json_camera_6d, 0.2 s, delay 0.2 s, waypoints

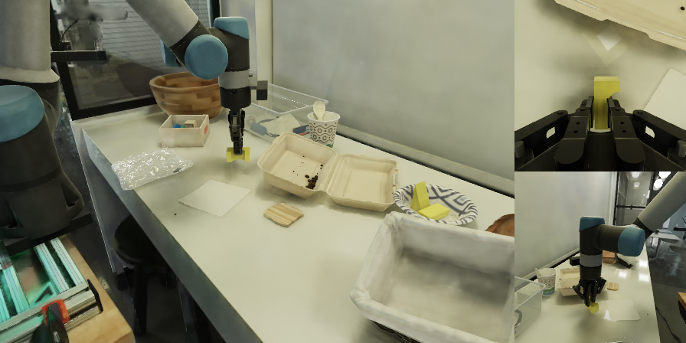R -49 -66 896, 3 89 45, -4 45 -89, 14. Camera 417, -3 -89 -45
{"arm": {"position": [-0.049, -0.066, 0.896], "rotation": [0.999, -0.007, -0.043, -0.035, 0.451, -0.892], "gripper": 0.014}}

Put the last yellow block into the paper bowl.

{"arm": {"position": [0.001, -0.120, 0.860], "rotation": [0.999, -0.036, 0.004, 0.020, 0.454, -0.891], "gripper": 0.002}}
